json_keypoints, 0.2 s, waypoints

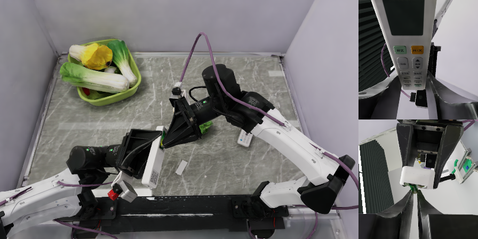R 83 23 408, -35 91 -23, -15 -30 -94, 9. L 88 40 394, -16 -87 47, -10 -46 -88, 35. Camera -186 11 961, 51 -3 -86, -2 -100 3
{"right": {"points": [125.6, -86.0, 436.5, 85.2, 27.0, 422.0, 80.9, 18.3, 394.6]}, "left": {"points": [106.5, 144.5, 338.1, 85.1, 27.5, 370.1, 90.5, 52.9, 418.8]}}

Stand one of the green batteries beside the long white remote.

{"right": {"points": [116.0, -107.3, 451.6, 72.7, 4.3, 437.9, 70.0, -1.5, 416.6]}, "left": {"points": [105.8, 145.1, 338.2, 86.5, 37.2, 388.2, 88.2, 46.9, 405.7]}}
